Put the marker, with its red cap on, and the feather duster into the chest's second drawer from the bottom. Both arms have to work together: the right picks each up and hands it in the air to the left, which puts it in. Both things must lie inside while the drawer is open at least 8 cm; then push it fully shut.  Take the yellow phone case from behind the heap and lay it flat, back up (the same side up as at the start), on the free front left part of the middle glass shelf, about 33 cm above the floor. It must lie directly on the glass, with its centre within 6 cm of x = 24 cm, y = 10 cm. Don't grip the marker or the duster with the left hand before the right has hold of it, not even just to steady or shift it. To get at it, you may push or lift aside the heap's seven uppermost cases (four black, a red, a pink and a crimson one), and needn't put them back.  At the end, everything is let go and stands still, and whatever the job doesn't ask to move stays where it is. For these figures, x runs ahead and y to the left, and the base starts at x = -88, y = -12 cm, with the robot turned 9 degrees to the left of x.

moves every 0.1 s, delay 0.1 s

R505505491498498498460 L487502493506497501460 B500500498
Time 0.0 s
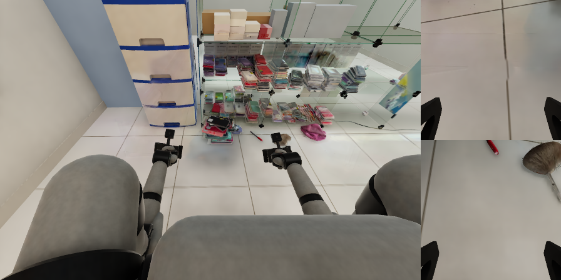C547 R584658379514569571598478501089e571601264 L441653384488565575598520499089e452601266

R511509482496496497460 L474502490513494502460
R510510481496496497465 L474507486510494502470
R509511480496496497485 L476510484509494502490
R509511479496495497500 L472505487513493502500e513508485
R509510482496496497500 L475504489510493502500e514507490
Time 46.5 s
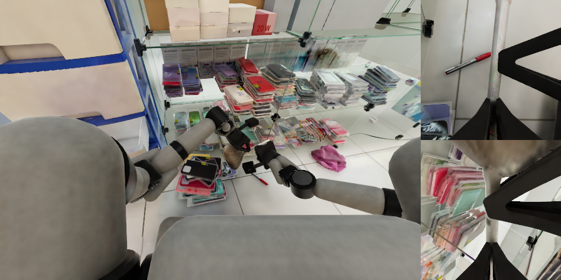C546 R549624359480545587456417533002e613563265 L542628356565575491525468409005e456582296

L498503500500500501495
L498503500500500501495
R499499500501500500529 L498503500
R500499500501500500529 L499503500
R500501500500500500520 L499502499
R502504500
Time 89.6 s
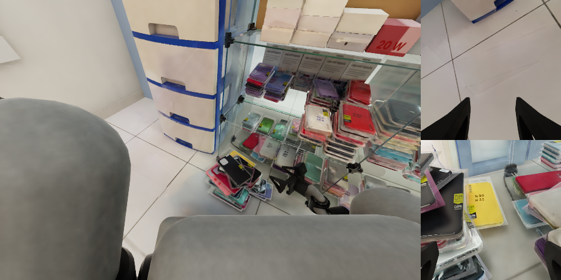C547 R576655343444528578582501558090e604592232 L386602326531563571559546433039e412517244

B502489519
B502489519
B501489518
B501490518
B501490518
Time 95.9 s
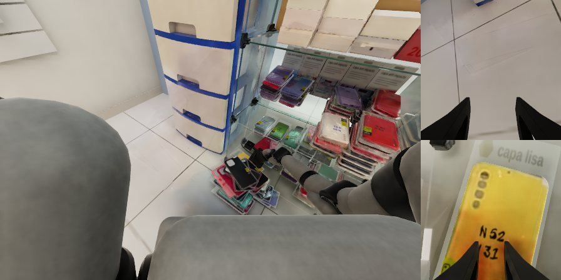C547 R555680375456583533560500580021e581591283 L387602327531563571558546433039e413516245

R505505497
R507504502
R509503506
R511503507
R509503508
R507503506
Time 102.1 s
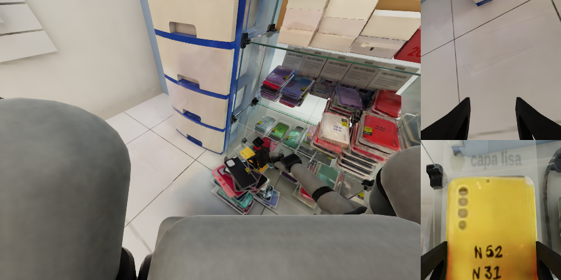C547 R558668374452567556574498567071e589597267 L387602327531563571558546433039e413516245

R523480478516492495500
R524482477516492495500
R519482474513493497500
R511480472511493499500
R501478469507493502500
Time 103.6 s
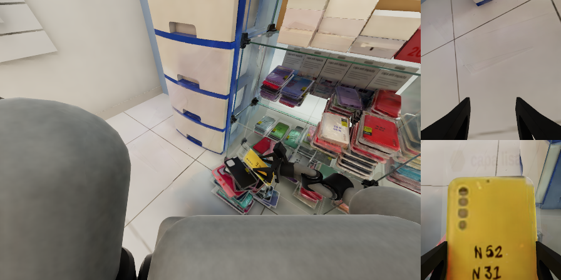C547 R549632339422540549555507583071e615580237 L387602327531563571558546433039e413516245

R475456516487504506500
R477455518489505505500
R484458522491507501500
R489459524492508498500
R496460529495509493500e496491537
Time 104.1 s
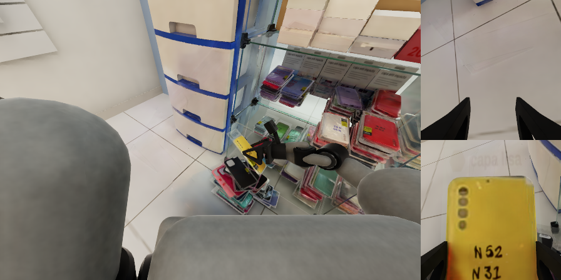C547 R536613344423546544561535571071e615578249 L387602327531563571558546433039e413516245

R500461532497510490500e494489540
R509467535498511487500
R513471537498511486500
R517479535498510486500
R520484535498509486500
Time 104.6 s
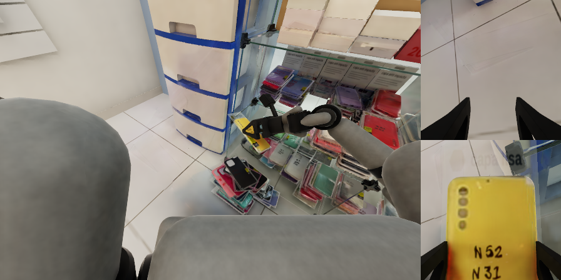C547 R539599358443565550579527555071e611574267 L387602327531563571558546433039e413516245

R514490524499506490500
R514494522499504491500
R520501525498504489500
R525501528499506488500
R521499525500505489500
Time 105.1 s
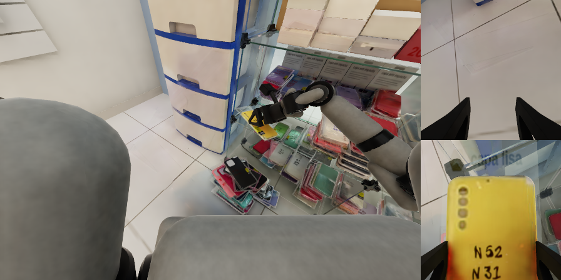C547 R549599370462577551588514546070e606568279 L387602327531563571558546433039e413516245

R518500521499504490500e494483516
R517500519499504492500e494484514
R516497518500503493500
R512497515500502494500
R504498508500501497500
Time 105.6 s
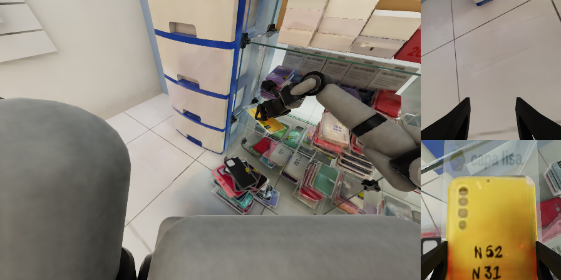C547 R557601379476583550592502540070e603562285 L387602327531563571558546433039e413516245

R500501504
R500505502
R501507502
R501508502
R501507502
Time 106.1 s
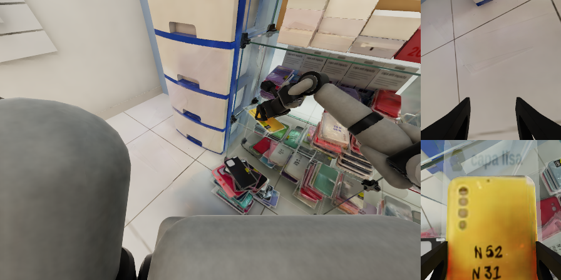C547 R558602380478584550592500540070e602561287 L387602327531563571558546433039e413516245

R501506501
R501504502
R500504502
R501504502
R501502502
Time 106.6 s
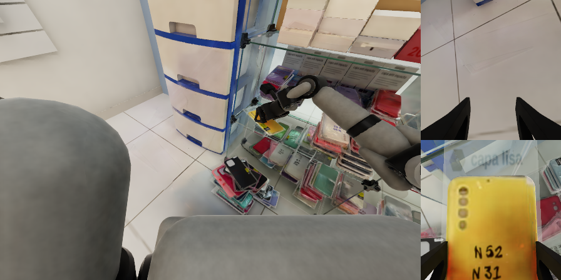C547 R558604380478584550592500540070e602562286 L387602327531563571558546433039e413516245

hold
hold
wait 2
R500501501501500499518
R500501501501500500518
R500501500500500500512
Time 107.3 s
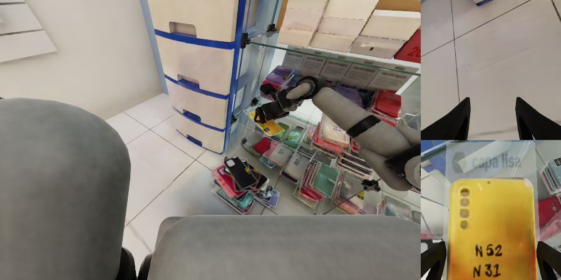C547 R558605380478584550592500540081e602562286 L387602327531563571558546433039e413516245

hold
hold
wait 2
R502489498504500501500
R503478495507500502500
R508478486511501501500
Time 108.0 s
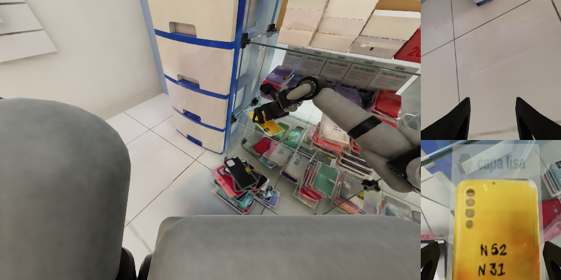C547 R557602379477582552591500541087e603564284 L387602327531563571558546433039e413516245

R513484479513501501500
R511495473510501501500
R510500476507501500500e503536470
R504502481506500501500
R502503489503500501500
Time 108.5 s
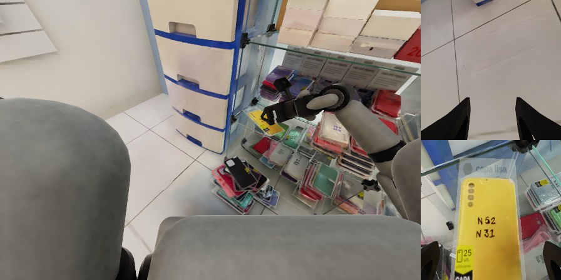C547 R562593371476569568592493539087e609574271 L387602327531563571558546433039e413516245

R505498493503500500500e498514489
R503495492504500500500e496518488
R501499490503500501500
R501501491502500501500
R503498493503500501500
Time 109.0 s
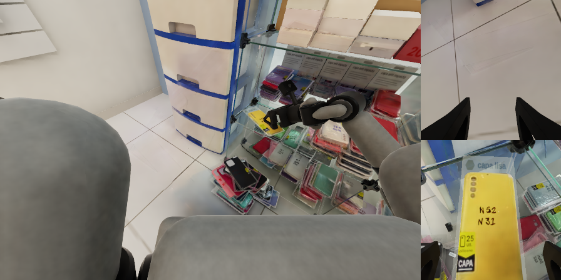C547 R563592366476564573592491538088e609579264 L387602327531563571558546433039e413516245

R502497494503499500500e493517490
R502499493503499500500e490520490
R500500494
R499502496
hold
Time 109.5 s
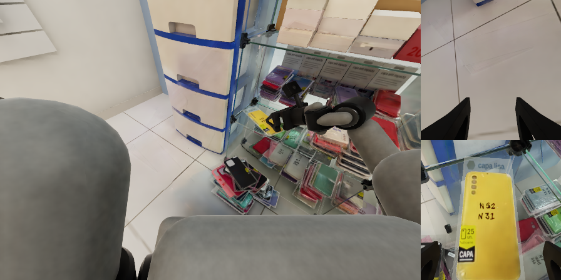C547 R564590364475561575592490539088e608584260 L387602327531563571558546433039e413516245

hold
hold
hold
hold
hold
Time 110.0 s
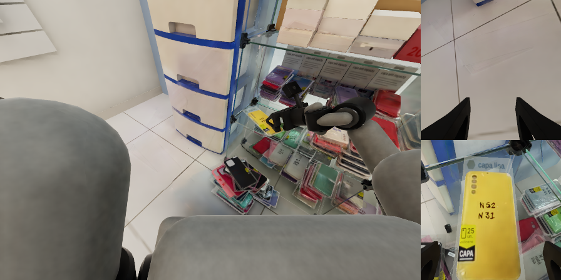C547 R564590364475561575592490539088e608584260 L387602327531563571558546433039e413516245

hold
hold
hold
hold
hold
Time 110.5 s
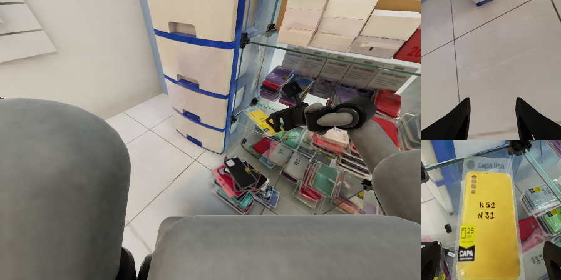C547 R564590364475561575592490539088e608584260 L387602327531563571558546433039e413516245

hold
hold
hold
hold
hold
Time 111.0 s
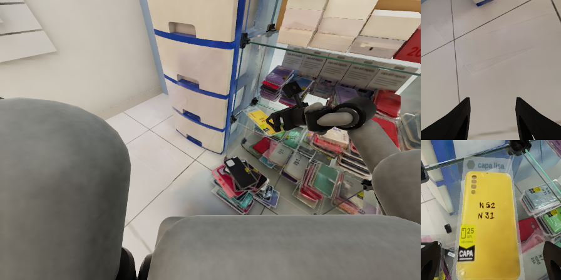C547 R564590364475561575592490539088e608584260 L387602327531563571558546433039e413516245

done
